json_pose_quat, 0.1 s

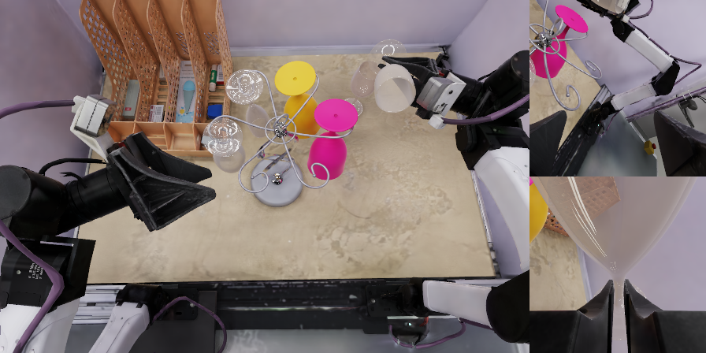R 435 -197 345, 43 90 -1, 52 -24 82, 9. L 197 122 415, 39 -92 1, -56 -24 79, 89. Camera 74 32 801, 31 1 -95, -2 -100 -1
{"right": {"position": [0.435, -0.197, 0.345], "rotation": [0.060, -0.356, -0.613, -0.702], "gripper": 0.009}, "left": {"position": [0.197, 0.122, 0.415], "rotation": [0.612, 0.699, -0.088, 0.359], "gripper": 0.089}}

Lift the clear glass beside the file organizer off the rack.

{"right": {"position": [0.452, -0.231, 0.315], "rotation": [0.094, -0.416, -0.574, -0.699], "gripper": 0.000}, "left": {"position": [0.203, 0.134, 0.386], "rotation": [0.568, 0.699, -0.113, 0.419]}}
